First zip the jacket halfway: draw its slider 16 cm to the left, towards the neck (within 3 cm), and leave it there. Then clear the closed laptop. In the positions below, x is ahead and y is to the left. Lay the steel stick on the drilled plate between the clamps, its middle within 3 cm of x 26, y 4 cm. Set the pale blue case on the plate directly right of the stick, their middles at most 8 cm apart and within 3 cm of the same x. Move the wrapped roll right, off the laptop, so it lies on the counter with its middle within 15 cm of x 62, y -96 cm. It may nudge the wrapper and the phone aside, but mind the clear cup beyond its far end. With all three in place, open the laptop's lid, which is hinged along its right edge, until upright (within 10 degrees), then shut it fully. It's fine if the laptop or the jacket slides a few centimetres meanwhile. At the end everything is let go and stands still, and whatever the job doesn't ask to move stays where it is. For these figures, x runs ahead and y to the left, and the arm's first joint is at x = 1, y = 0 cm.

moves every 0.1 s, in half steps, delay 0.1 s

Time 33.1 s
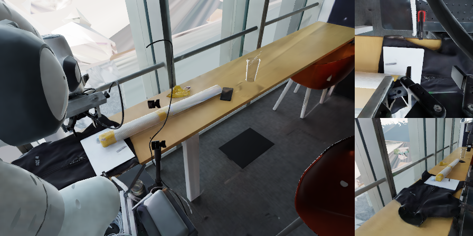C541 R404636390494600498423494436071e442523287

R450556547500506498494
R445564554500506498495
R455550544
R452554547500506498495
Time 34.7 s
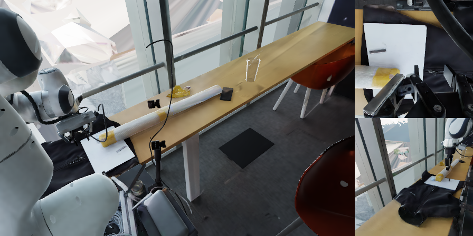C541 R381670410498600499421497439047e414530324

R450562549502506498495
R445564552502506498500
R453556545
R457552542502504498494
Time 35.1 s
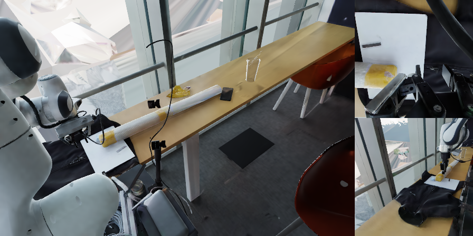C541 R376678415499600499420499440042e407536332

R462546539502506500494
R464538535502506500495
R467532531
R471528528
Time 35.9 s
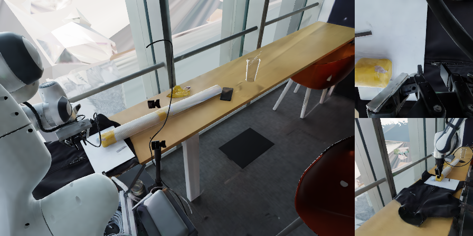C541 R369688421500600499420500441036e400544340

R479516517
R481512515
R484508514
R488504510
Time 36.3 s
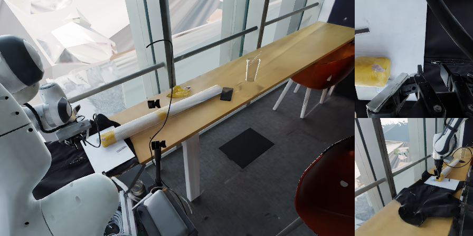C541 R368690423500600499420500441036e399546341

R489502508
R489502506
R491502507
R491502507
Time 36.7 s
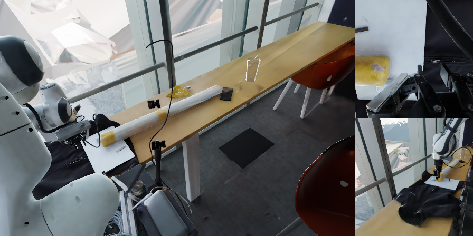C541 R368691423500600500419500441036e399547342

R495502505
R498502502
R498500500
hold
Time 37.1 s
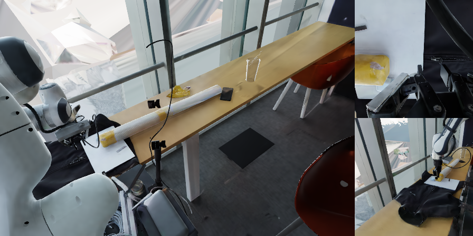C541 R367691424499600500418500442036e398547342

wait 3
R483522495
R463544490
R449560488
R451568490
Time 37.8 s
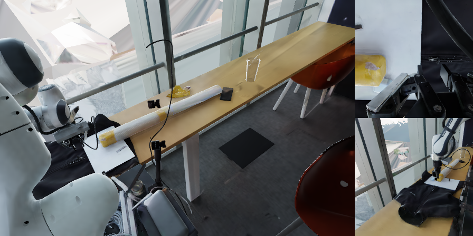C541 R364693423499600500418499442036e397549343

R462566496
R475558502
R485544506
R493534507
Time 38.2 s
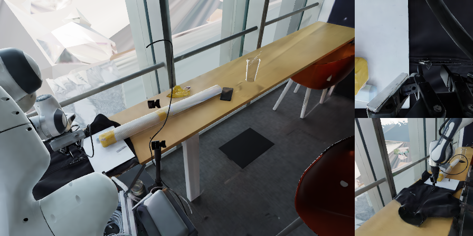C541 R358703421499600500419500442036e392555345

R495528507
R497524506
R497522504
R497522504
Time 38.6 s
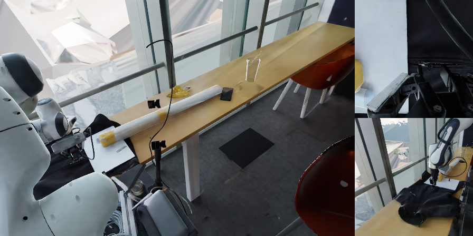C541 R357707421500600500419500442036e391558347

R499522504
R499520504
R499514504
R499508504
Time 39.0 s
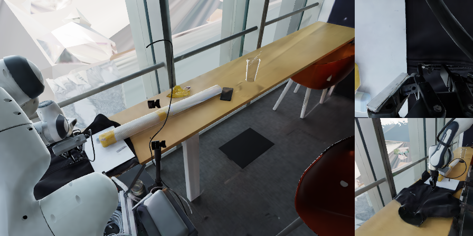C541 R357710421500600500418500442036e390560348

R500504502
hold
hold
hold
hold
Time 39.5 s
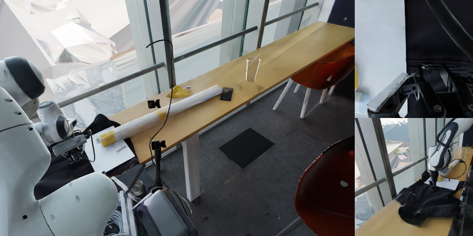C541 R357710421500600500418500442036e390560349

hold
hold
hold
hold
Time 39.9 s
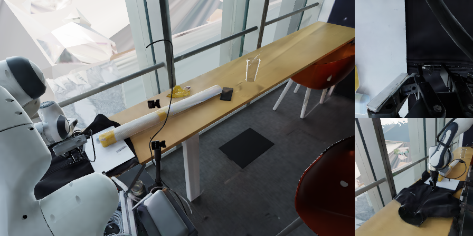C541 R357710421499600500418499443036e390560349

R500500500500500498464
R502500500500500498464
R502500500500500498467
R502500500500500498476
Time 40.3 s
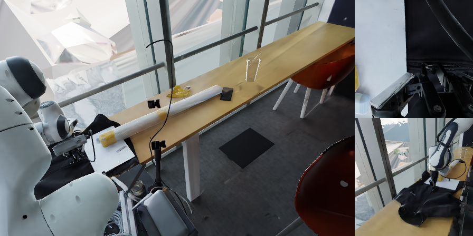C541 R357710421499600500418499443021e390560349

R502500500500500498483
R502500500500500498483
R502500500500500498483
hold
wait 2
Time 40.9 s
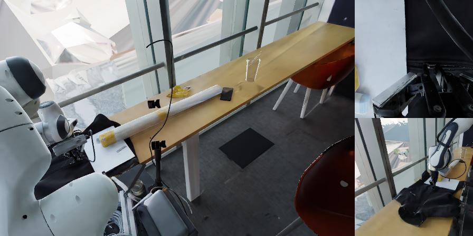C541 R357710421499600500418500442018e390560349

hold
hold
hold
hold
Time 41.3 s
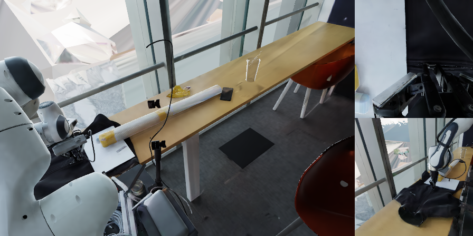C541 R357710422500600500418500442017e389561348

hold
R493500495
R485500490
R464498474
R444498459
R429496447
R420496441
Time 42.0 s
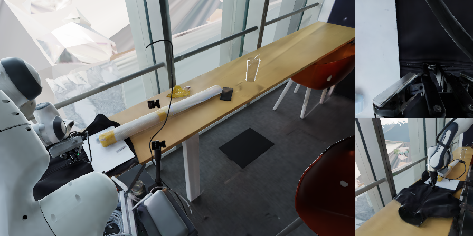C541 R353710419501600500418501443017e388560347

R420494441
R422494441
R426494444
R433494449
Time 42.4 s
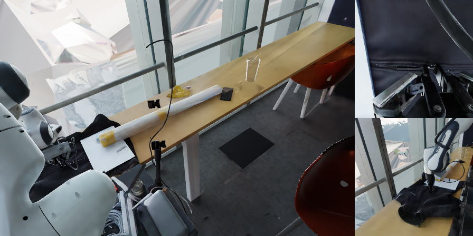C541 R341710410501600500418501442017e383560342

R450494460
R459494467
R466494472
R469494475
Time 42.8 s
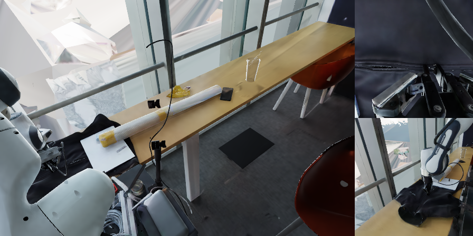C541 R333710404501600500418501442017e379561339

R473494478
R477494478
R481494481
R482494483
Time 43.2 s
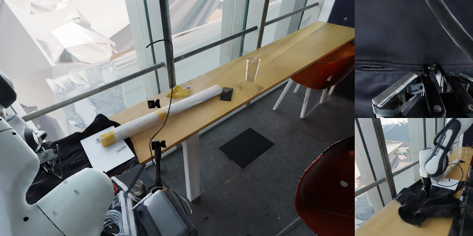C541 R329710402500600501418501442017e378561338

R482494483
R482494483
R486494486
R490494488
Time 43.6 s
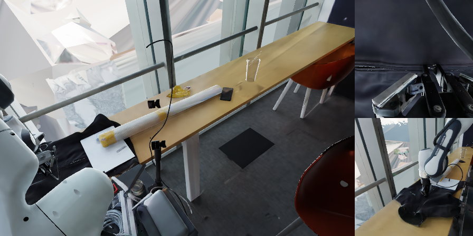C541 R327710400500600501418501442017e377561337

R495494491
R497494493
R499494494
R499494494
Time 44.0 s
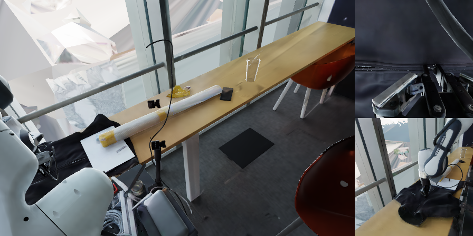C541 R326710400500600501418501442017e377561336

R499494496
R501494496
R501494496
R501494496
R501494496
R501494496
R501496496
R503498496
R503498496
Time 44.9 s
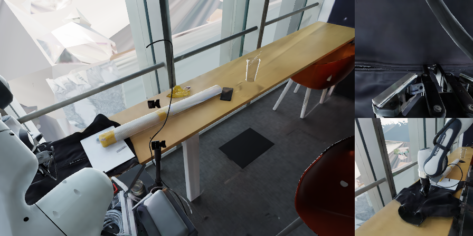C541 R326709399500600500418501442017e377561336

hold
hold
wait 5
R502500498500500500519
R500502498500500500519
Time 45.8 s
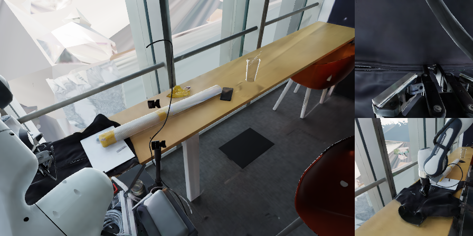C541 R326709399500600500418500442017e377560336

R500502500500500500519
R499502504500500500511
R499504506
R499504508
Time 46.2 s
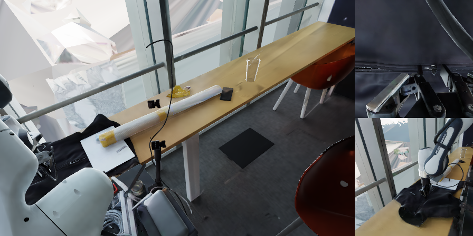C541 R326708398500600500418500442036e377559336

R499504508
R499504508
R499504508
R497504506
R497504506
R497504506
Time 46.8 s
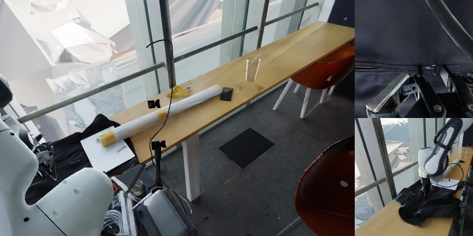C541 R326708398500600500418500443036e377560336

R497504506
R497506504
R497506504
R498506502
hold
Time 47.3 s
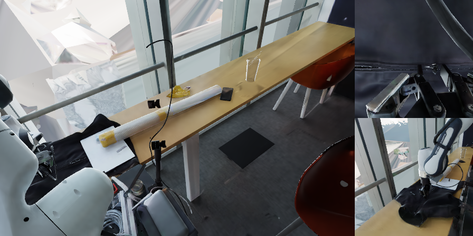C541 R326709399500600500418500443036e377560336

hold
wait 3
R506454501
R512412504
R542386515
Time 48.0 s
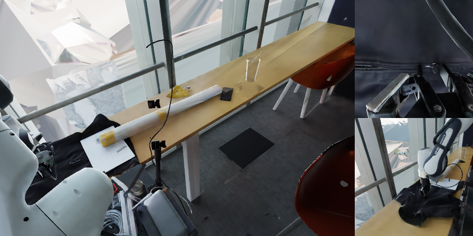C541 R326708400500600500418500443036e378559336

R572374521
R594392519500504500500
R605414514498510502500
R585444501498508502500
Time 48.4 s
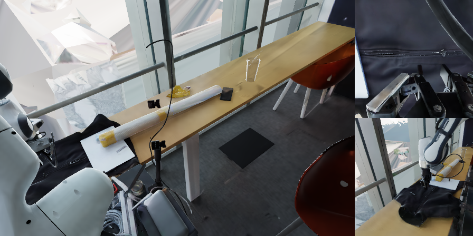C541 R332693406500600501416501445036e384551334

R583460501496518501500
R581470502496530501500
R586476507494540501500
R589480512493548503500
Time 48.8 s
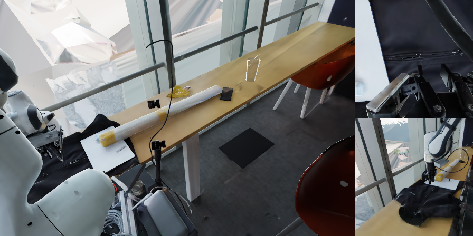C541 R345688410501600499411501454036e390546334

R589484512493552503500
R587486513493554503500
R585488513493554503500
R581488513493554503500
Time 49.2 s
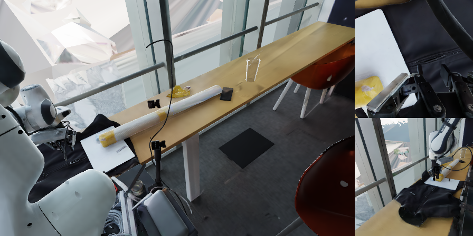C541 R358687415501600496402500478036e394545335

R581488513495554505500
R581488513495554505500
R581488513495554505500
R581488515493554503500
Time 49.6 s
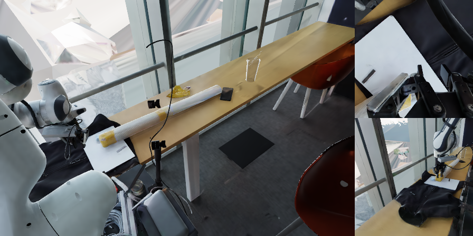C541 R371687420499600494400500504036e397545338

R579488514493554503500
R576490518495554503500
R574492522495554503500
R573494523495554503500
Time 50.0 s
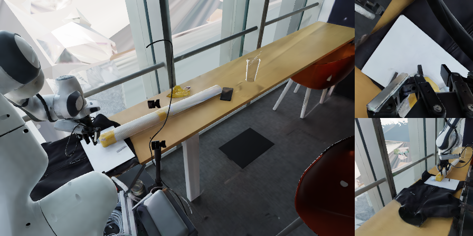C541 R384686424498600492405500530036e400544340

R575502528495554503500
R574510532495554503500
R574530534495548503500
R568544533497540504500
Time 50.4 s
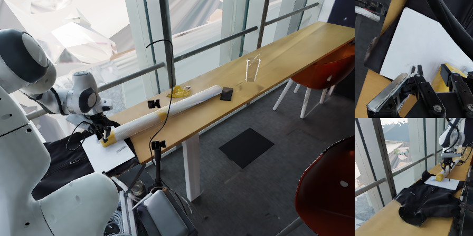C541 R397686428495599491415500553036e403545343

R552546528498530502500
R539550524498522502500
R525546522500516500500
R517542519502514502500
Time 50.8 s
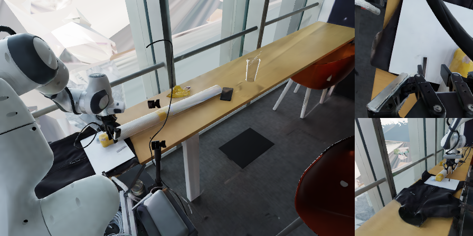C541 R406692431493599490424501565036e405549348

R511536518502512502500
R509530518502510502500
R509526518504508503500
R507522517504508503500
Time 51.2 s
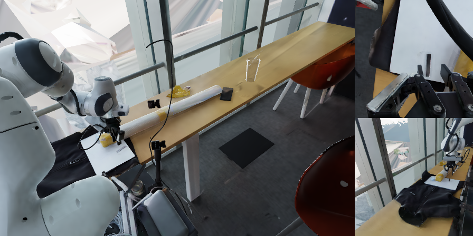C541 R409697432493599489427502568036e404553351

R506522515504508503500
R506520515504508503500
R506520513504506503500
R504516513506506503500
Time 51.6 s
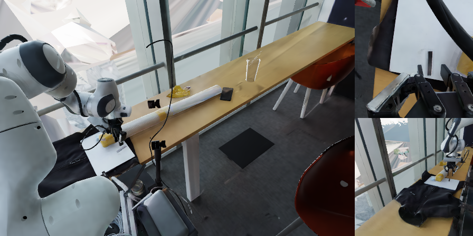C541 R411699433493599489428502570036e405555353

R500512510506504501500
R498508510506504501500
R496506510
R497506508
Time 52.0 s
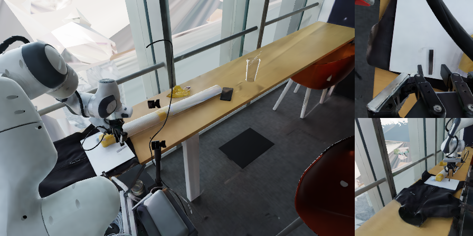C541 R412700434493599489429502570036e405556354

R497506508
R497506506
R500504502
hold
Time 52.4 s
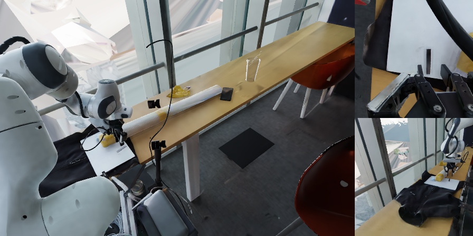C541 R411701435492599491430501571036e405556354

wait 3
R498498498
R498498498
R498498498
hold
hold
R499514496
R497528495
R497538495
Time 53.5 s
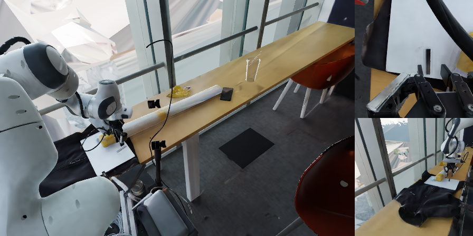C541 R411702435492599492430500571036e405557354

R500536498
R502534500
R504530503
R501528506
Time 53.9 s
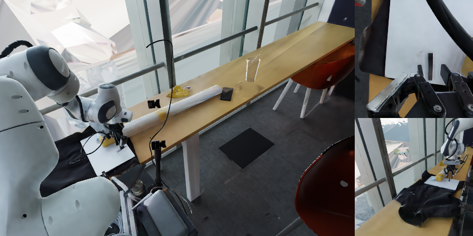C541 R410706434492599492431501572036e404559356

R501526508
R501526508
R500526510
R500524510
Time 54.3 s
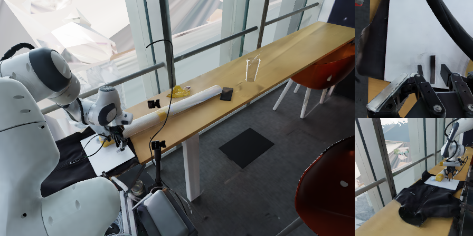C541 R410709433492599491431501572036e404560357

R500520512
R500514512
R500510512
R500508512
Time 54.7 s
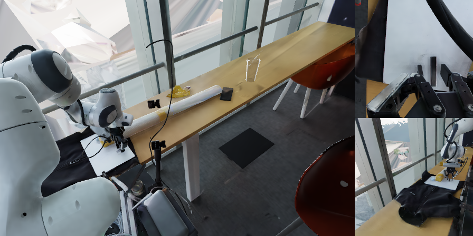C541 R410711433492599491431501572036e404561357

R500508512
R500508510
R501508508
R501506506
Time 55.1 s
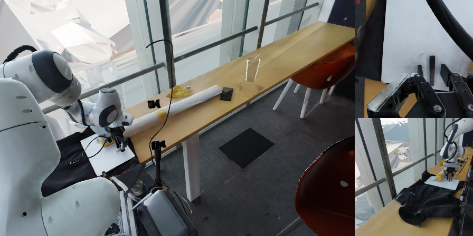C541 R410711434492599492430500572036e404562358

R499504504
R500500500
hold
hold
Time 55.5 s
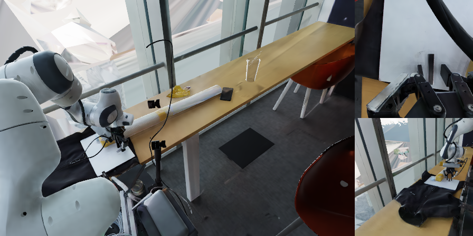C541 R410712435492599492430500571036e404563358

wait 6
R501500496498500502464
R501500496498500502464
R498500498498500502467
R496502499500500500476
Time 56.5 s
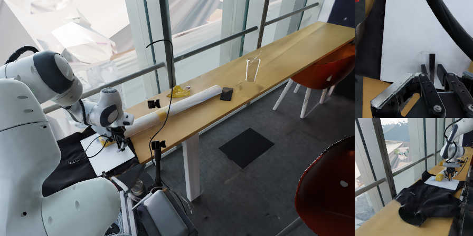C541 R411711434491599491430500571019e404563358

R494502501500498500486
R496502499500498500491
R496502499500500500491
R496502499500500500491
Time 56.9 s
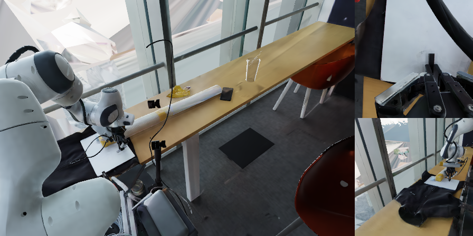C541 R411711434491599491430500571010e404562358

R496502499
R496502499
R496502499
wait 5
R503456505
R507408507
R511364510
R517328509
R516358500
R513378472500498498491
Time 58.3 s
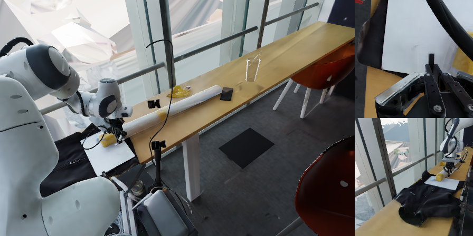C541 R410698438490599491429499570010e405556354

R510400447499492496491
R503424417497478493491
R493436400497468495491
R494450410496470497491
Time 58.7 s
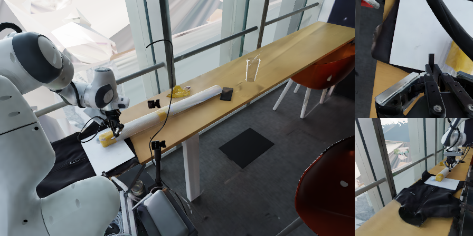C541 R409687434491599490424500565010e407548347

R495460404498468498491
R497468402500464498491
R498472407502466498491
R495474404502464500491
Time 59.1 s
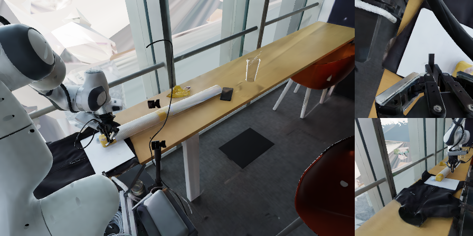C541 R406684421494599486415502552010e408541341

R491474401502462500491
R492474410504464501491
R488474407504462501491
R484474404504460501491
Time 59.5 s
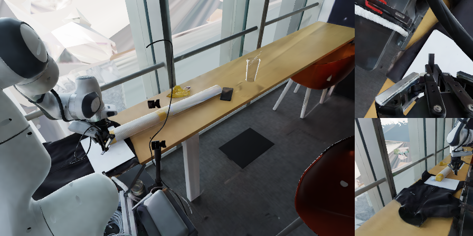C541 R403684409497598483407503536010e409537335

R487476411504464503491
R484476408504462503491
R484476406504460503491
R487476413506464503491
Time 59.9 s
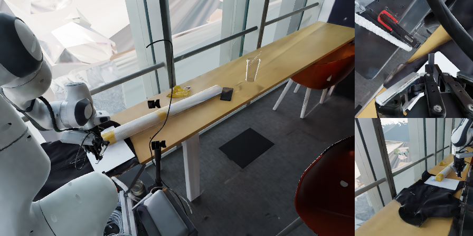C541 R399684396500598481402503518010e411533329

R484478410505462505491
R482478406505462505491
R485478415503464505491
R484478410503462505491
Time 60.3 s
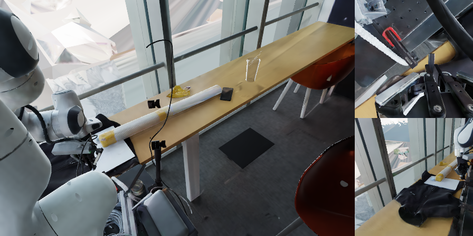C541 R396684383503598480400503500010e414529323

R482478410503460505491
R483480416505464505491
R479480414505464505491
R478482410505462507491
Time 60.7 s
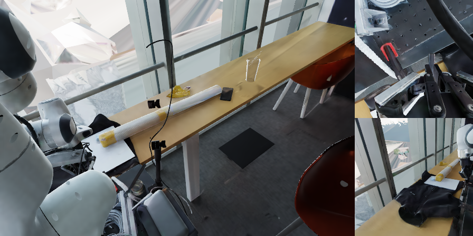C541 R393683371507598479402503482010e417527317

R481482416503464507491
R479484414503462507491
R479484412503460507491
R482486422503464507491
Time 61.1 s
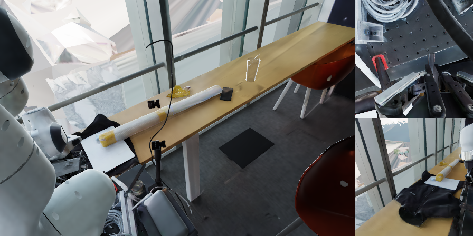C541 R389683358510597479407502464010e419525312

R484502421503464507491
R486516423503462507491
R491518442505470505491
R497532457505480505491
